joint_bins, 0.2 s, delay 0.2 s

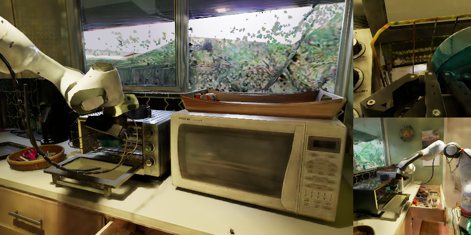R joints -6 11 5 -111 28 148 -29, 709 11 174, 44 25 -86, -15 97 21, 5. Camera 52 -625 438, 85 49 -19, 50 -87 -1

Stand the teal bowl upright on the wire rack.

127 128 129 128 128 128 128 8
